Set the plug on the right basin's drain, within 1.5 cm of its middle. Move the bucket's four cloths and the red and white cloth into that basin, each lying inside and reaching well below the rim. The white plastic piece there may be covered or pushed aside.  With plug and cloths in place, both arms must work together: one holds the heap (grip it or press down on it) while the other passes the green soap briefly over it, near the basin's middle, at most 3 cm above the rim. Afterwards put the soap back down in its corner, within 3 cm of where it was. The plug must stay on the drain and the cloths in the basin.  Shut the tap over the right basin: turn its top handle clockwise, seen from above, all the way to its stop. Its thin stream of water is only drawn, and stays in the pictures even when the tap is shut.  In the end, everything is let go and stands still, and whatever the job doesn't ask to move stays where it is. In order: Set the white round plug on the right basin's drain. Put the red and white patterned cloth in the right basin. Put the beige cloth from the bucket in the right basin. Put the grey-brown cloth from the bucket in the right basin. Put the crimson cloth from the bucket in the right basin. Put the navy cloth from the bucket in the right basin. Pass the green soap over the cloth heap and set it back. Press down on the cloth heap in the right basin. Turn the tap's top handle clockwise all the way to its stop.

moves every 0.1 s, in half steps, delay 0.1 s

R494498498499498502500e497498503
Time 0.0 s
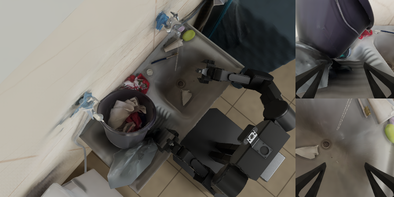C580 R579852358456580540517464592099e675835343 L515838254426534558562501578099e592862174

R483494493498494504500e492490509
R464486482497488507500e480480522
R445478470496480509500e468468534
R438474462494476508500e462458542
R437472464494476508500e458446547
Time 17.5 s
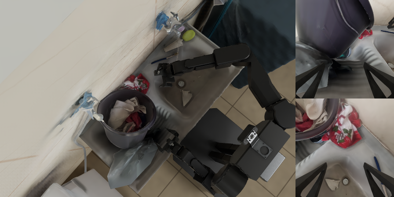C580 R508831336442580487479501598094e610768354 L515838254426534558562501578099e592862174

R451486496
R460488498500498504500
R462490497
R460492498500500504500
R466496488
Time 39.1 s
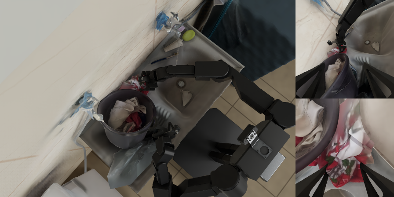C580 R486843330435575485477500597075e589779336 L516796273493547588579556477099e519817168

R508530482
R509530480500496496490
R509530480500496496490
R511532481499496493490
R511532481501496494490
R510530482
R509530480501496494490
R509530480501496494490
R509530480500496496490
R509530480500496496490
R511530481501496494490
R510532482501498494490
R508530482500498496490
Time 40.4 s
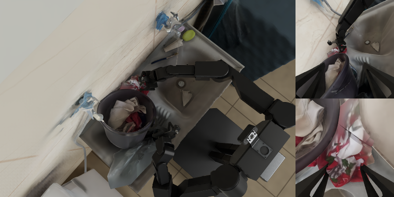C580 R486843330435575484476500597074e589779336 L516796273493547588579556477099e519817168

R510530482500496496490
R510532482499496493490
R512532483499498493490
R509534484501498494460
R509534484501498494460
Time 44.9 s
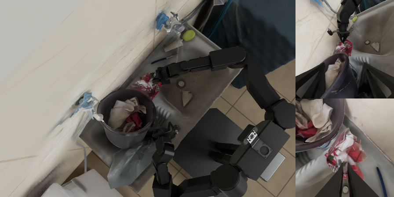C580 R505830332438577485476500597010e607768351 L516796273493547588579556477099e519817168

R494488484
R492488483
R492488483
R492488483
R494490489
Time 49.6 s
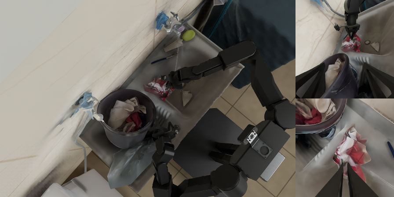C580 R526830325452587486491511599009e618764358 L516796273493547588579556477099e519817168

R571512498496510485492
R576512496495512482492
R570512500498510484492
R569516497498508484492
R575520493495512482492
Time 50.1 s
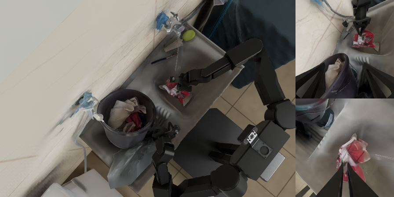C580 R544832322464592486504516599009e626763361 L516796273493547588579556477099e519817168

R569520497496510485492
R564532497497508486492
R564548497496510485492
R561550496495508487492
R555564498497508488492
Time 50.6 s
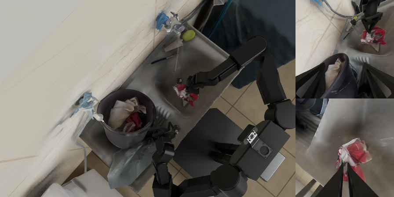C580 R556837320472595485512519597009e630764363 L516796273493547588579556477099e519817168

R547572497498506490492
R541568496498504490492
R536574503500504491492
R527578503
R530578502499504493492
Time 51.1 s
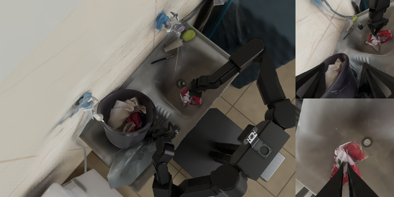C580 R563852318474595485516519597009e631773364 L516796273493547588579556477099e519817168

R530584502498502490492
R527584499499500493492
R528582501499504493492
R520554500501502494492
R519548497501500494492
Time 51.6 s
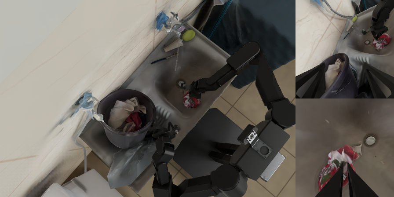C580 R565865318475596485519520596009e631781363 L516796273493547588579556477099e519817168

R519550495
R524556495499500493492
R527554494500500491492
R527552494500500491492
R529550493498498490492
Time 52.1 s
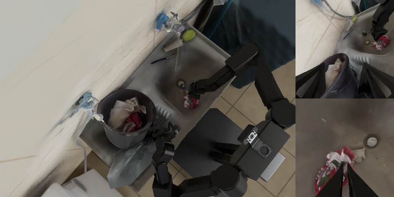C580 R564869318473595486518519596009e630784363 L516796273493547588579556477099e519817168

R532552492498498490492
R534554493498500488492
R535558494499500487492
R537556494499500487492
R539552495499500487492
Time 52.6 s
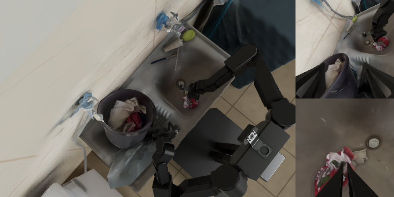C580 R563871318472595485517520596009e630786362 L516796273493547588579556477099e519817168

R539548495499500487492
R538548497499500487492
R538546497498500488492
R538546497500502489492
R540546498501502487492
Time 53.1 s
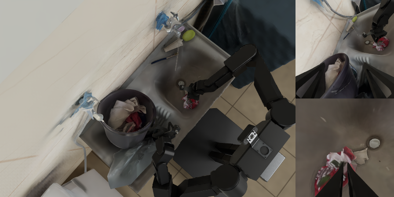C580 R563872318472595485517521596009e629786362 L516796273493547588579556477099e519817168

R541544496499500487492
R539544495499500487492
R539542495499500487492
R539542495499500487492
R539542495499500487492
R539542495498500488492
R539542495498500488540 L485492515492510508476
R539542495499500487540 L470482529485522515476
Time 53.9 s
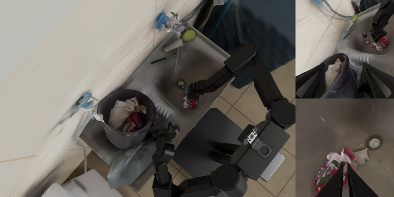C580 R563872318472595485517520596012e629786362 L516796273494548588578557474093e518815169

R538512497499500487540 L455476533486518513489
R540484493497498486540 L457486529488512508500
R533458488496496489530 L470496529487514505500
R529464478494494493512 L484498526492510503500
R520456478493494497500 L483492530494510504500
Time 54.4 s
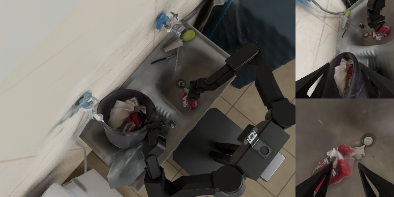C580 R565865320476596487519518597068e630780363 L507791279500558582564563456075e510803179

R515444491495496496500 L479500528486514507500
R509428500 L471494536486514507500
R499446508 L479494528491510505500
R500450524503502503500 L475504526488506503500
R508446532501502503500 L473510527484510506500
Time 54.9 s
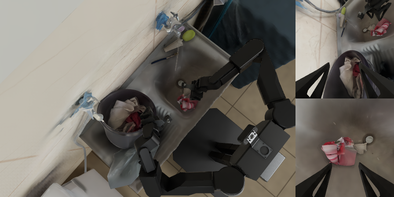C580 R566852318479596484516520597068e633772364 L501791283502567574553562442075e506794187

R502430540502502505500 L468502534484510506500
R501448533 L477502529488506503500e489460535
R503462543501500507500 L474512526486504503500e491458531
R510466557500498509500 L463522519479504508500
R509460585506504511500 L458522527477502508500
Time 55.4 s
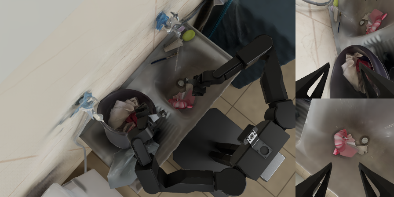C580 R567840323475595483511521597068e640765365 L494792287502576565545558432075e503785194

R505472570506506507500 L475514528486500503500
R505484570505504509500 L474520524487498501500
R507490579504498511500 L463532515481496505500
R514490604506504511500 L460536522477494503500e499446537
R510496587506508507500 L479520519484498502500
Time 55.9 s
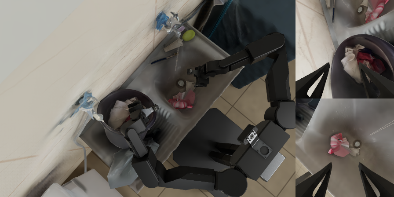C580 R567833336467593483503519598068e652762367 L484798290496585552544548424075e502778202

R512500579504506506500 L476518516485496504500
R513498582506500511500 L471532518481496505500
R518500604506504511500 L467536521477496503500
R520504589504508506500 L479522519483496504500
R515506585504508506500 L479522517485496504500
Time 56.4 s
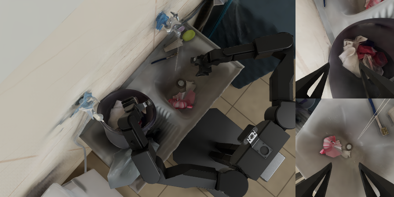C580 R569831354458589485499516599068e662762367 L475804292489593536546537419075e503765211

R514504583504500511500 L468532514481494505500
R521504603506504511500 L467534521477494503500e520454574
R523508588504508506500 L476520520482496505500
R521508583502506505500 L481528514485496504500
R517506581502500510500 L471546507483494504500
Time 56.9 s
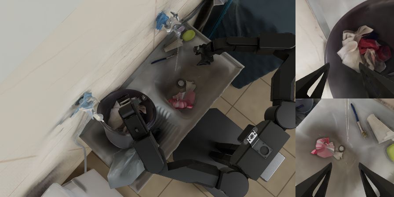C580 R570829367451586484492513599068e666762367 L467811294484596522548527417075e506759223

R522506605506506511500 L465556505476494505500e536472592
R523508588504508506500 L479536513482496505500e533476580
R526508585503508503500 L488536497487496510500
R522506586503502508500 L498552490
R522506601506504511500 L507578483500500496500
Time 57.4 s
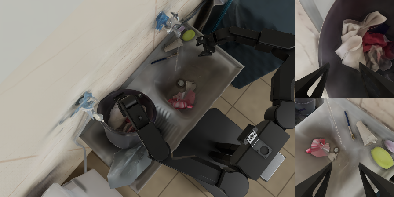C580 R571827381443580483485510598068e666763367 L460820294477597510551520416075e511756235

R521510583504506506500 L512572483496502494500e492530492
R518510575503504503500 L513536499e500504504
R512506577505500509500 L504502502497504503500
R516506594505504509500 L505492509
R521508581502506505500 L509496510
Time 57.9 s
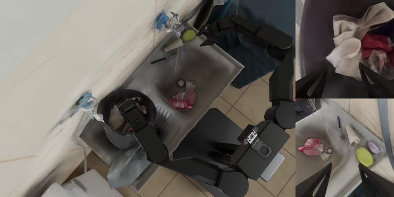C580 R573825397436574482480506598068e662765367 L460831291480598509552518417075e509761232

R520512574503508503500 L508502508
R519512561503504503500 L508500508e507488509
R517512557504506502500 L507500505e506486511
R516510553504506502500 L497496497494502504500
R517510542
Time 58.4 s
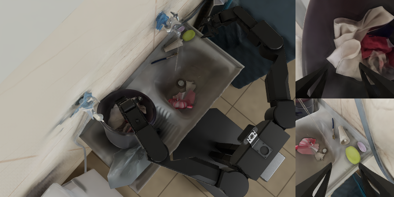C580 R574824410431570482477502597068e651768367 L461830291480598509551518416075e509759233

R516512539500508500500 L502502505
R517512531502504501500 L504502506
R516514533 L504500506
R515510531500506500500
R512510532501506498500
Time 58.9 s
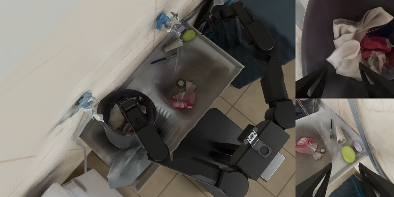C580 R574824414428567481475501597068e641769366 L462831292480598509551518416075e510758234

R518512529502508496500 Le506486507
R522512525502506494500 Le506486507
R523512517501504494500 L492498494
R520510513501502494500
R514508508 L502504501
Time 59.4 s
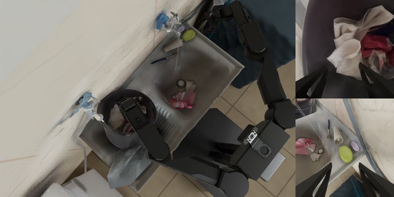C580 R575825417428567484478500598068e633769364 L461830292480598508551518416075e511757235

R513508510 L503504499
R508506508 L502502501
R507504505
R503504503
hold
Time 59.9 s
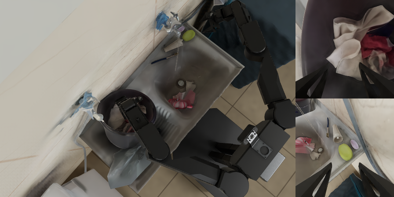C580 R577825418429569485479500598068e632769364 L461831292480598508551518416075e511757235

hold
hold
R500500500500500500500 L502504501
L502510501
L501516498
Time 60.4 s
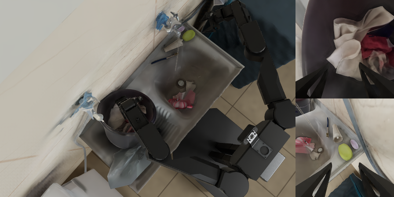C580 R577825418429569485479500598068e632769364 L461831292480598509551518416075e511757235

L502520496
L503524493
L506528492
L506530492
L506528492
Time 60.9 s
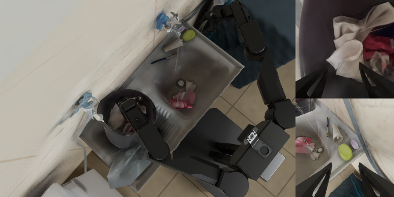C580 R577825418429569485479500598068e632769364 L461833292479597509551519416075e510758235

L504528491
L507528490e499504497
L505528489e499502497
L500500500500500500500
L500500500
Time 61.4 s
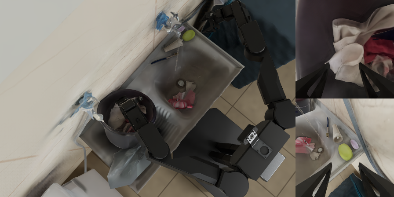C580 R577825418429569485479500598068e632769364 L461835293479597511551520417075e511759236

L497502497
L500506496
L500506496498500499460
L500506496497500501460
L499504502502500501460
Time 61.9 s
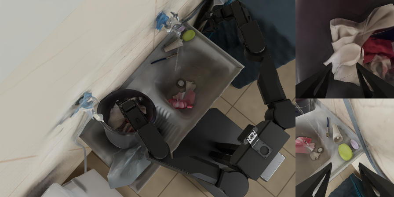C580 R577825418429569485479500598068e632769364 L462835292480598510552519417053e511759236

L500508504502502501460
L501512498500500500460
L501512498500500500460
L501512498500500500460
L497478507
